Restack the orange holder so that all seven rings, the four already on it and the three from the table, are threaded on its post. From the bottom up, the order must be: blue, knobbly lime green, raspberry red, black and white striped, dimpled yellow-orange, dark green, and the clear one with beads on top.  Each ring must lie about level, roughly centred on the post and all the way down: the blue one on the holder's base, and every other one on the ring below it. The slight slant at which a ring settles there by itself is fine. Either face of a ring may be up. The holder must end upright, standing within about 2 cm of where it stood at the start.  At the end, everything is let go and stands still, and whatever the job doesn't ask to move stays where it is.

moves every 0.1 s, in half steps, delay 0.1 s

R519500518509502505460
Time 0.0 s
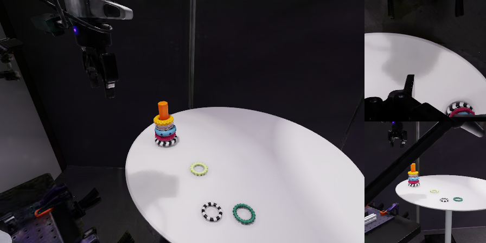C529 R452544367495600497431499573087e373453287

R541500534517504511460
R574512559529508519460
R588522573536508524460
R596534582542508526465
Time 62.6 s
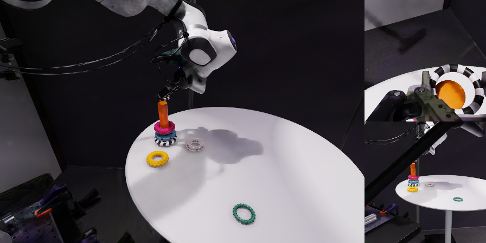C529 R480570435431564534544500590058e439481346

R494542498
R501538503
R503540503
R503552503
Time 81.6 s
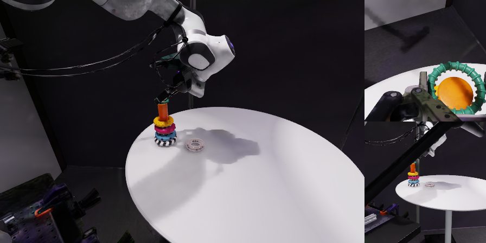C529 R479575434431564533544501590063e440482346

R505548504
R505562504
R505564504
R504552506
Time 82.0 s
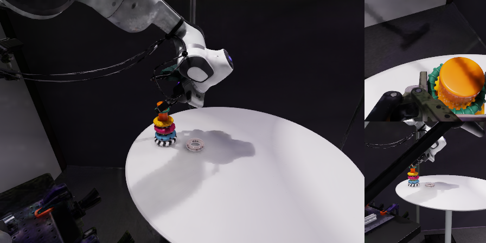C529 R479588434431564532544501590063e442486348

R504530506
R502522505
R502510505500500500514
R502504505502500501509
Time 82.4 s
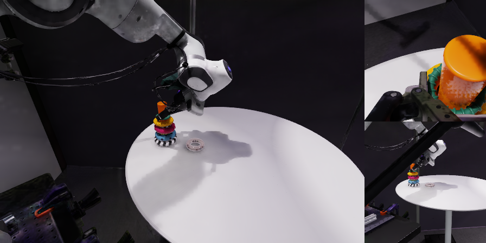C529 R479592434431565532544501590063e443489349

R503500503502500501509
hold
hold
hold
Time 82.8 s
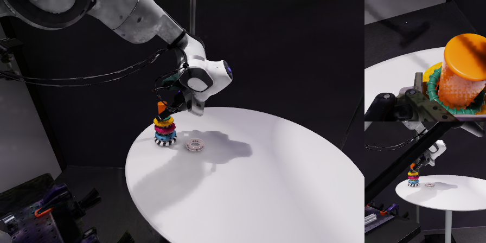C529 R480592434431564533543501590072e443490349

hold
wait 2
R515484493
R531468486
R559458466510494489500
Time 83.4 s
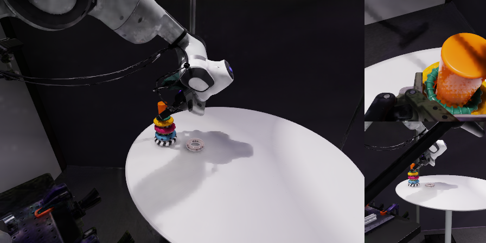C529 R482591434431564533544500590072e444490348

R575462453522486480500
R583494441537476469460
R588524439549470460460
R588548439551468455461
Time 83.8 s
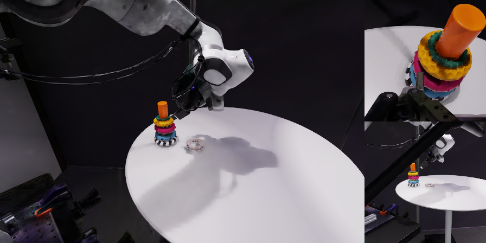C529 R498586424438568539529474592064e447488343

R585548444549468452470
R586548446546468451480
R586552446545468448489
R575560453539470452500
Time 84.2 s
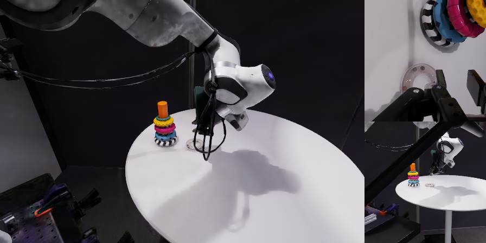C529 R517596412452572551490438578029e452490336

R563564461533474457500
R533556485518484475500
R513544500508494490500
R501518509
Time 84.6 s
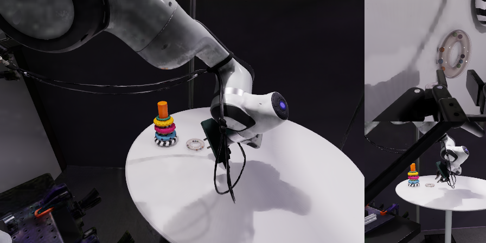C529 R528608405462572558463430561029e458495332

R502504505
hold
hold
hold
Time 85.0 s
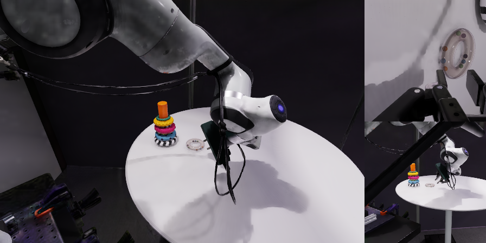C529 R528609406462572558461430560029e458497332

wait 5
R490518516
R479534533499500497500
R476548542
R479544539
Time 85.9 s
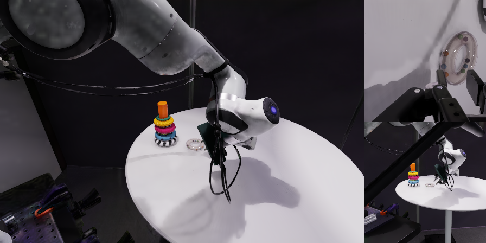C529 R524615411463573557461432561029e458499334

R490530522
R495520513
R498512510
R498510510
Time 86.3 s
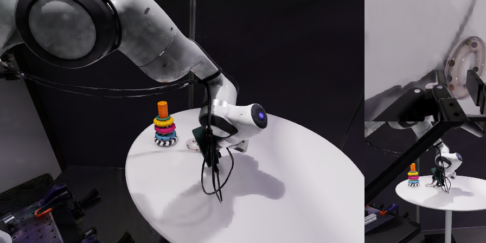C529 R522620414463573558461431561029e458501337

R500508506
R498506506
R498508506
R498510506
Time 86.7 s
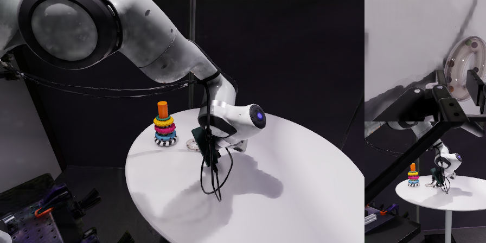C529 R522620415463573558461431561029e458502337

R499512504
R499512504
R498512506500500500472
R498514506500500500471
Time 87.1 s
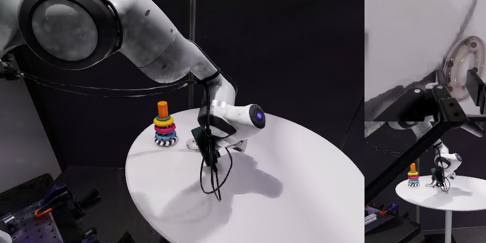C529 R522620415463572558461431561027e458502337

R498512506500500500475
R499510502500500500478
R499510502500500500478
R499510502500500500478
R500510500
R500510500
R500510500
R500510500
R499488502
R499464502
R495424502
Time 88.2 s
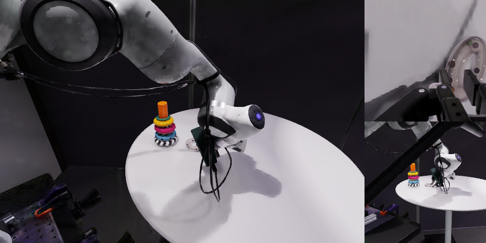C529 R521619416463572558461431561022e457500337

R489398500
R481390499
R475394504
R468396507498498499490
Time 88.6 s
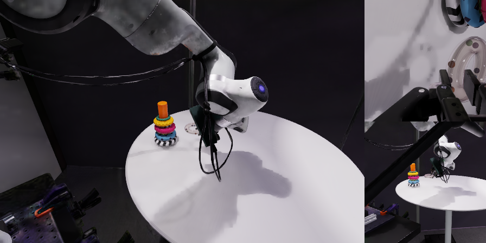C529 R519596417463572559461431561022e450486334

R463394508
R450398509499496502490
R442404513
R429420519
